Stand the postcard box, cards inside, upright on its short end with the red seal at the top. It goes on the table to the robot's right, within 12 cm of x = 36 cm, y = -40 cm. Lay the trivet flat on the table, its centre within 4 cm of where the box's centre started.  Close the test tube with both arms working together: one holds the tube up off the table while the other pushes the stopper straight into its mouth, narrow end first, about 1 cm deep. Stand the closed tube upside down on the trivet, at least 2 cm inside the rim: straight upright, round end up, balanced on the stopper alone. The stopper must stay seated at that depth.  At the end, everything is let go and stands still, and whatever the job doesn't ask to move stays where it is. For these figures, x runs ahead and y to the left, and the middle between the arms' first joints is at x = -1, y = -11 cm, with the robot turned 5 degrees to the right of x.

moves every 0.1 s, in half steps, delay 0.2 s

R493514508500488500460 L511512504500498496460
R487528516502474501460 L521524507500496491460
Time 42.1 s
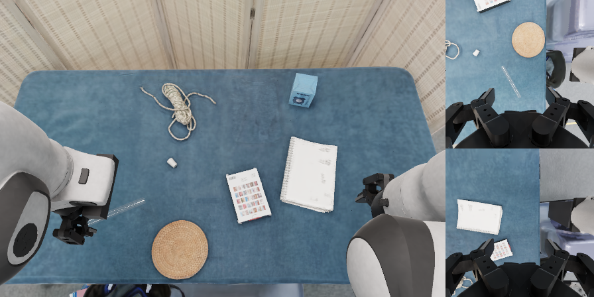C567 R562642270499600500493500400085e555558151 L437641278499600499495499400085e432557160

R479546525503460504460 L541544513502494483460
R473562533501452503460 L555562517502492476462
R471572536500446504460 L564576517501490473478
R470576538500444504460 L567584519500490470488
R472576539500444504474 L567584519500488470500
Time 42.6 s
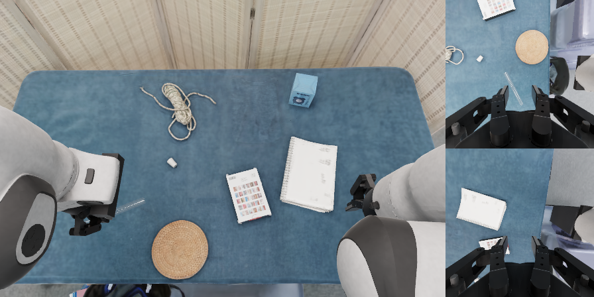C567 R559647273499600502515503401026e557556155 L444647280508600502498503400028e431556162

R472574537500444504490 L566582521500490470500
R472574537500444504500 L565580520500490470500
R472572537500444504500 L565580520500492470500
R472572537500444504500 L565580520499492472500
R471572536500444504499 L562582520501492473500
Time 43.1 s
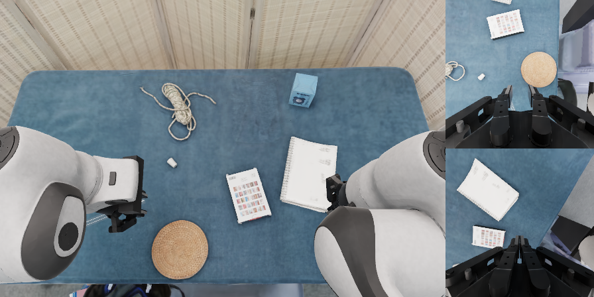C567 R555657279496600503545505411001e561552165 L455658284525597505505504400028e428554170

R471572536500444504499 L562582520501492473500
R470572538500446504499 L559582521501492473500
R468570542500446504499 L557584520500492475500
R467570543499446506499 L556584522501492478500
R466570545499446506499 L556584522501490478500
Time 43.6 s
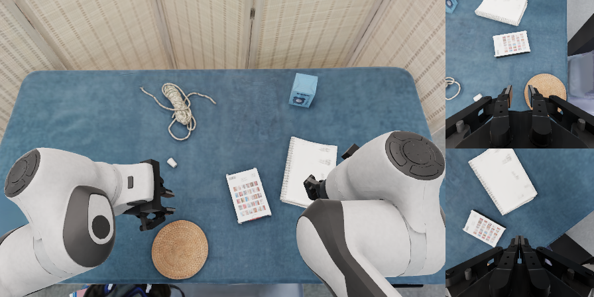C567 R550670285494600502576506435001e562550180 L469672287545589510513505401028e427550186

R468570546499446506499 L556582527501492478500
R468572546500446504499 L556582531502492480500
R468572546500446504499 L556582535502492480500
R468572546500446504499 L555584537501492482500
R470572545500446504499 L556582535501494482500
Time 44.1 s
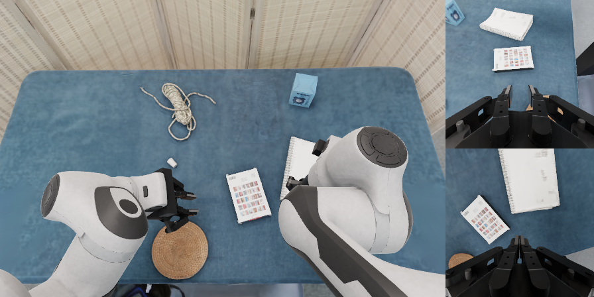C567 R544681291491600500593509465001e559550196 L481684290559579515520504402028e433550205

R471574548502446505499 L552580534501494482500
R470578550502446505499 L551576533502496485500
R468580549503450504499 L546570528500496488500
R469576547503456504499 L539560524500498491500
R470570543501464503499 L535550519501498494500
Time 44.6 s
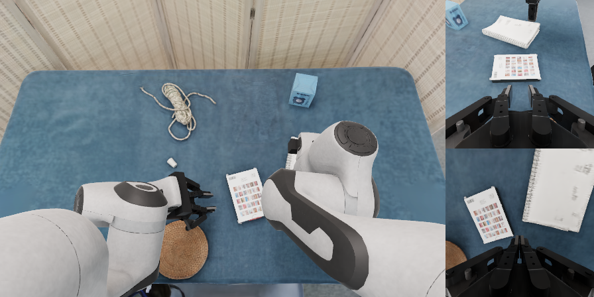C567 R539692298488599498599512500001e554553211 L491696294568571519525501403028e444554221

R475554532501474503499 L526536515
R479544530501480503499 L521530512500500496500
R481538526503484504499 L518524508
R483534523503486504499 L517522507
R487532520501490503499 L514522508
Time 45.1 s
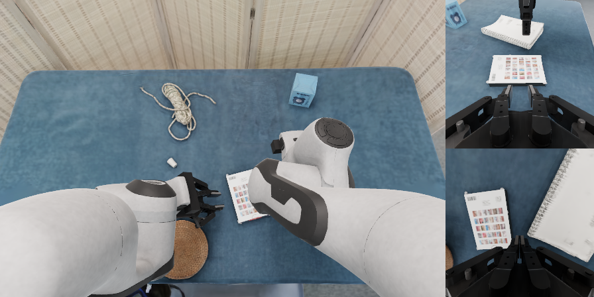C567 R535700302488599496598513516001e550557221 L495701296570569519526500403028e450557228

R489532519501490503499 L515522506
R489530519501492503499 L515522506
R490530517503492504499 L515522506501500498500
R490530517503492504499 L513522505
R492526514501494503499 L511520504
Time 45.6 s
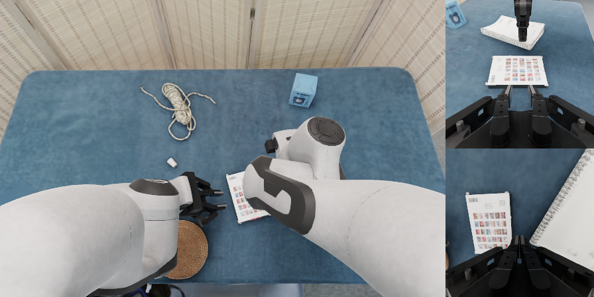C567 R533703305488599496596513523001e548559225 L497703297571568519526500404028e451559230

R496520511 L510518503
R497516510 L508516502
R497514510 L508514502
R498514508 L506512501
R496514507 L503510502
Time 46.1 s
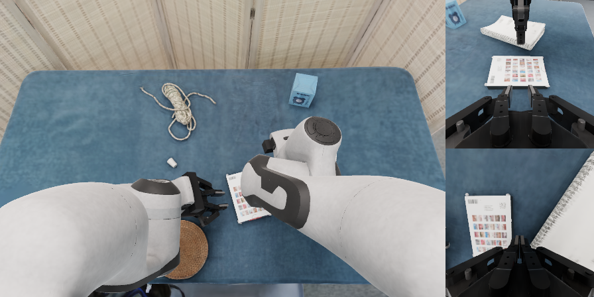C567 R533705306488599496596513525001e548560227 L497704297571567520526500404028e452559231

R497512505 L502506501
R498510503
R498506503
L500496500
L500496500
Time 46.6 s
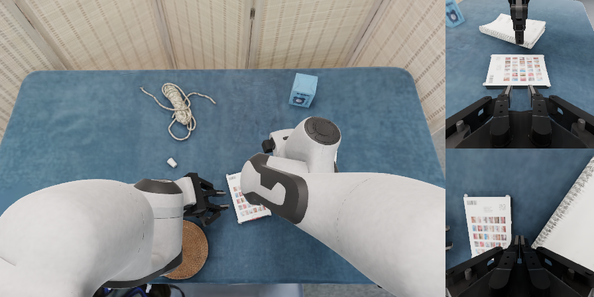C567 R532707306487599496596514526001e548561229 L498706297571568519526500403028e453561232

R500496500 L500496500
R501496498 L500496500
R501496498 L498496499
R501496498 L498496499
R501496498 L498496499
R501496498 L498496499
R501496498 L498496499
R501496498 L498496499
R501496498 L498496499
R501496498 L498496499
R501496498 L498496499
R501496498 L498496499
R501496498 L498496499
R499496497 L498496499
R499498497
R500498496
R500500496
R500500496 L497500496
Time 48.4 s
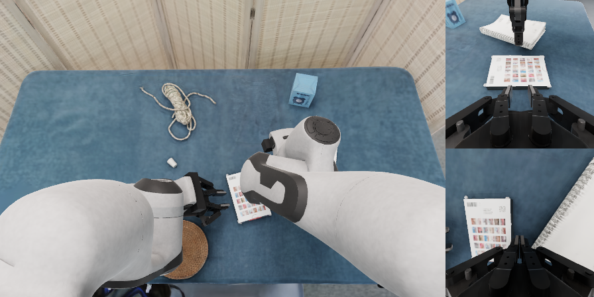C567 R532707307486599496596514526001e548561229 L498705298571567520526500403028e453560232

R500500496 L497500496
R500500496
R500500496
hold
hold
hold
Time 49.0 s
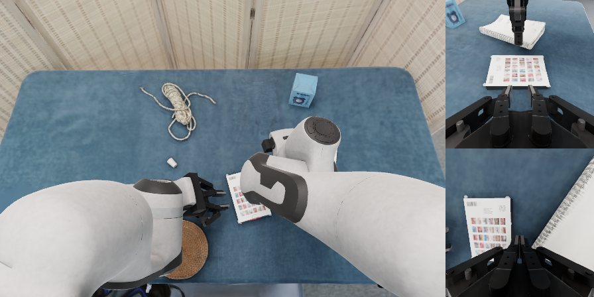C567 R532707307486599496596514526001e548561229 L498705297571567519526500403028e453560232

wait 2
R497514505 L498516508
R495528509500496500499 L497532514500502500500
R495536509 L497542514
R497546510 L499552513
R498546512 L501552514
R499546513 L505550516
R500540516 L506544517
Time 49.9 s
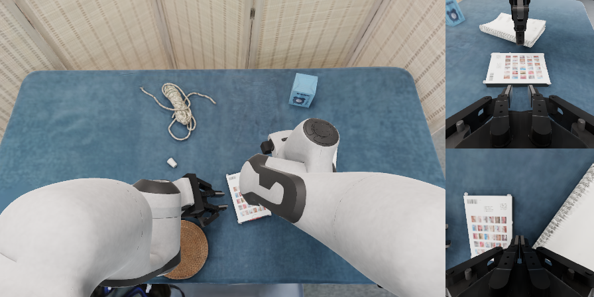C567 R532709306486599495595514528001e547562230 L497708297571567519526500403028e454561234

R499536518 L506536517
R498532520 L513530518
R497530521 L519526520
R497530521 L525524521
R497528521 L531524519
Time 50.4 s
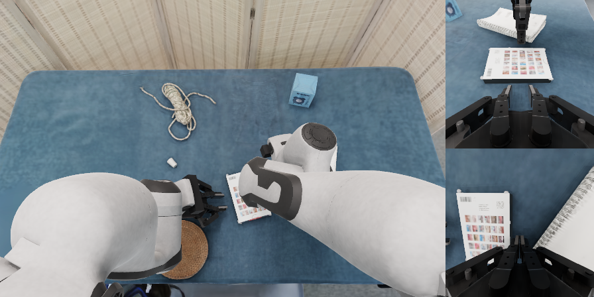C567 R532712305487599495595514528001e547563232 L497711297571568519526499403028e455563236

R497528521 L534524517
R497526521 L537526516
R497524521 L533528514
R496522523 L532530513
R496522523 L527532513
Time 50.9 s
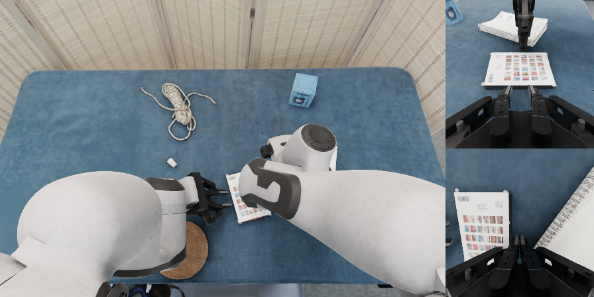C567 R532713305487599495595514528001e547564233 L500710299572566519526500403028e456564237

R497520519 L525532512
R498518512 L524532514
R499510506 L524532514
L524534514
L524534514
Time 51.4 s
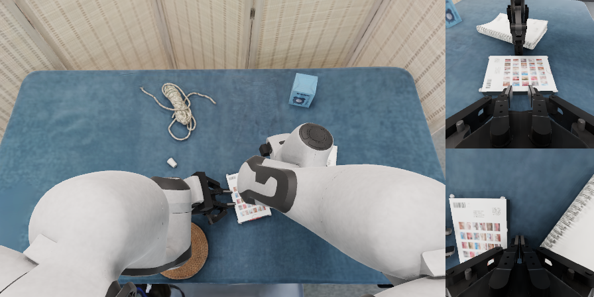C567 R532716308487599495595514527001e546566236 L503710300573566519525500403028e457565237

L521532512
L517532510
L516534509
L516534509
L516534509
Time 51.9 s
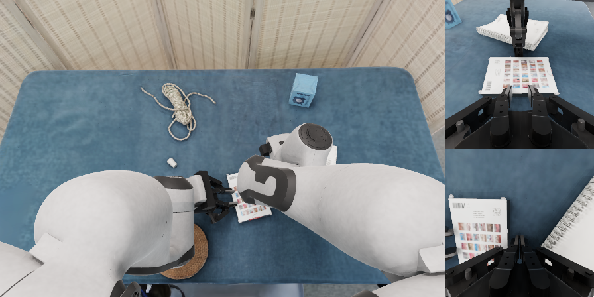C567 R532716308487599495595514527001e546566236 L504710300573566519525500403028e458565237

L514534508
L510534503
L506534501
R498496499 L506534501
R497496496 L504534500
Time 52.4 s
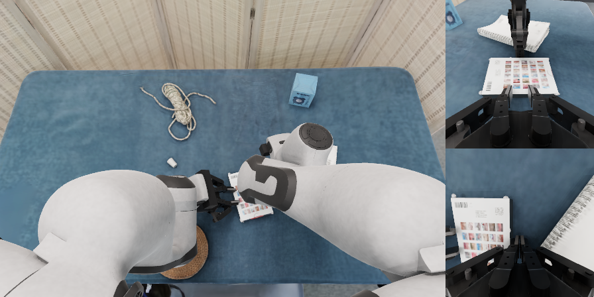C567 R532716308487599496595514527001e546566236 L505710301573566520526501403028e458565238

R497498496 L504534500
R497498496 L504534500
R497498496 L504534500
R497498496 L504534500
R499498497 L504534500
R499498497 L504534500
R499498497 L504534500
R499498497 L504534500
R499498497 L504534500
R499498497 L504534500
R499498497 L504534500
R499498497 L504534500
R499498497 L504534500
R499498497 L504534500
R499498497 L504534500
R499498497 L497522498
R499498497 L487508495
R499498497 L477510492
R499498497 L469510490
R499498497 L465510490
R499498497 L461514488
L466514488
R504498500 L469516485
R504500500 L476518486
R506500501 L479520488500506500500
R506498501 L483516489499506497500
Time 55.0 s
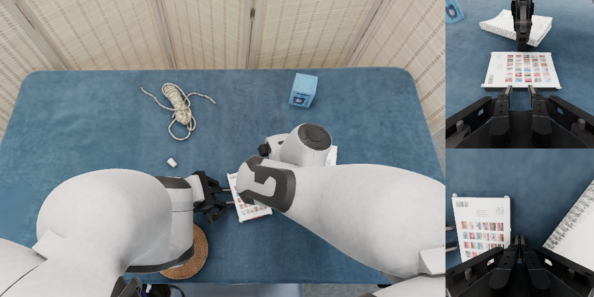C567 R531715307486599496595514528001e546566236 L501713301571568521528501404028e458566238

R506498501 L487512491499506497500
R505498503 L490508494
R503498502 L491504495
R503498502 L491502495
L491502495
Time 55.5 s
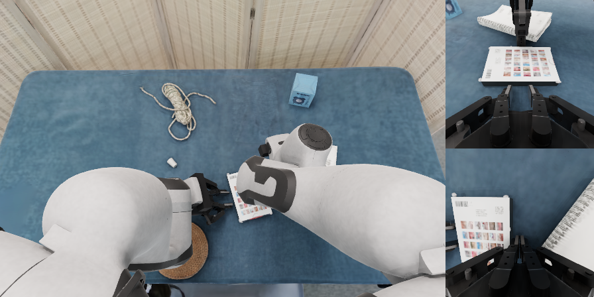C567 R532715307486599496595514528001e546566236 L501714300571568520527500404028e458567240

L490502497
L493502496
L493502496
L496502495
L497502496
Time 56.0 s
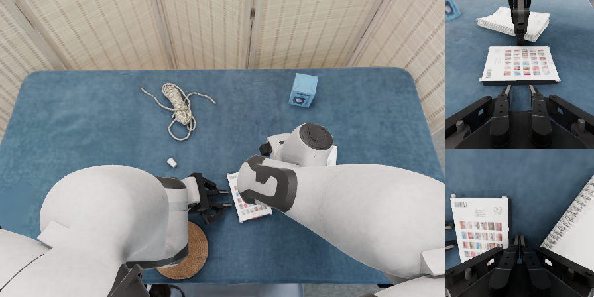C567 R532715308486599496595514527001e546566236 L500714300572567519525500403028e458567240

L497502496
L497502496
L497502496
L497502496
L502502497
L508502498
L512502500
L516502500
L521502503
L526502503
L530502503
L534504505
L538504505
L542504507
L545504509
L546504512
L541504513
L534504512
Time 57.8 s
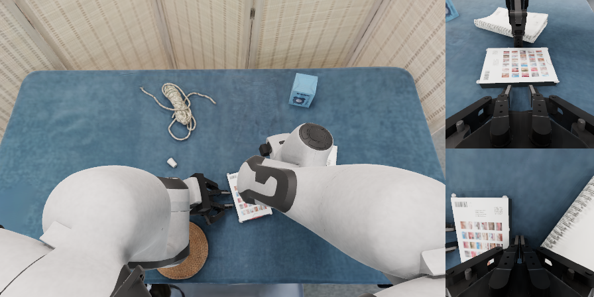C567 R532715308486599496595514528001e546566236 L501714299572567518523500403028e458567240

L500500500500500500500
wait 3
L499498502500498500500
L500496504499494502500
L502496505
L504496505
L508496507
L511496509
L514498508
L517498510
L522500510
L524500511
L527502513
L532504513
L532504513
L532504513
L532504513
L532504513
L532504513
L532504513
L532504513
L532504513
R496500500 L530504512
R489498499 L527504513
R486498497 L527504513
R484498496 L525504512
R482496495 L525504512
R478496495 L525504512
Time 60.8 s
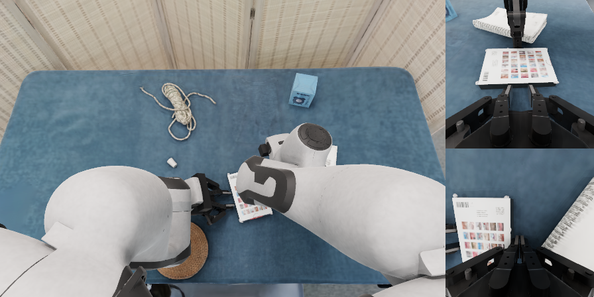C567 R531715307487599496595514527001e546566236 L502714299572567517523500403028e459567240

R460490489 L525504512
R444484485 L525506512
R444474485501498503499 L525506512
R442464484499498506499 L525504512
R442456481498496508499 L525504512
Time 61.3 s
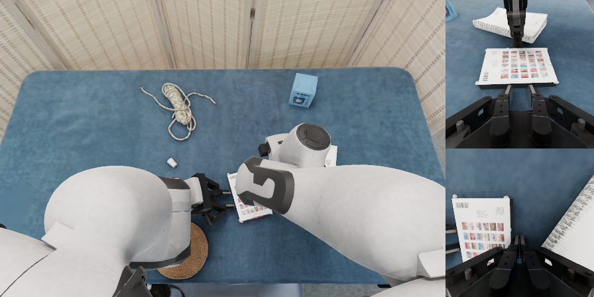C567 R531715307488599496596513526001e546565235 L502714299572567518523500403028e459567240

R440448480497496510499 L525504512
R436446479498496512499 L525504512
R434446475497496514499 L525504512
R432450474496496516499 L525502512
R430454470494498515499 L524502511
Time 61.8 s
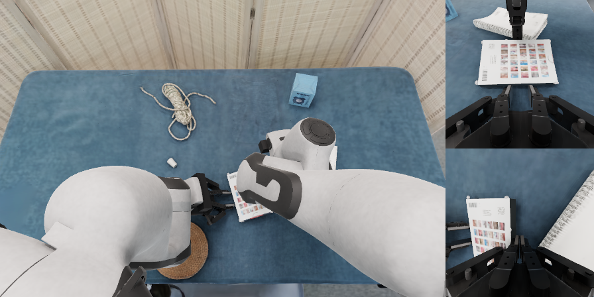C567 R530707307485599496595516526001e547562230 L502714299572567518524500403028e458567240

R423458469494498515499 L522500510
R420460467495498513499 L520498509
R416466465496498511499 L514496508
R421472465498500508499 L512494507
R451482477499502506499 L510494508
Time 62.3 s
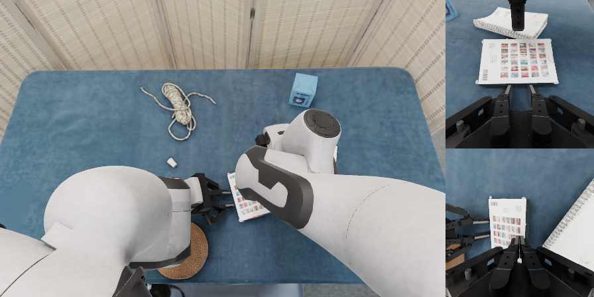C567 R524699305481598494594520527001e549558224 L502714299572567518524500403028e458567240

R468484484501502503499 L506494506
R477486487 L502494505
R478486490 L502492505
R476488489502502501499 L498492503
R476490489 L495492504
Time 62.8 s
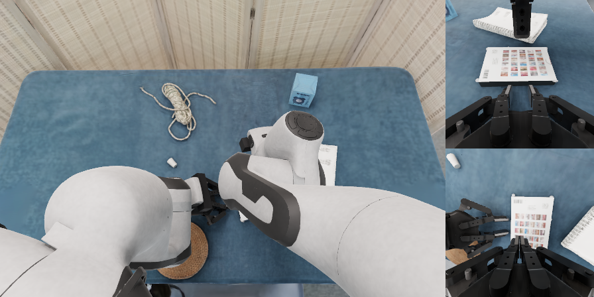C567 R515695301479598493594522527001e548557220 L502714299572567518524500403028e459567240

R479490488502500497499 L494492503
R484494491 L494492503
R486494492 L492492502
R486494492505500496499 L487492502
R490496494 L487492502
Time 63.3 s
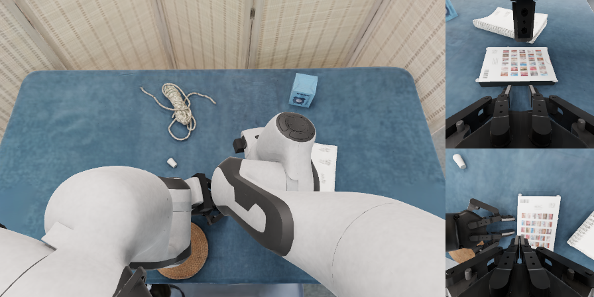C567 R511694300480598493594521526001e547556219 L502714299572567518524500403028e458567240

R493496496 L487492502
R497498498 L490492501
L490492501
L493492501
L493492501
